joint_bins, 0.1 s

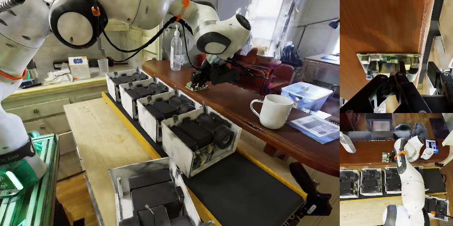R joints -13 43 16 -66 25 102 -105, 727 115 197, -9 57 -82, -99 -14 0, 38. Camera 313 -607 496, 32 81 -49, 94 -35 3

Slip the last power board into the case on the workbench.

129 128 128 127 128 130 128 110
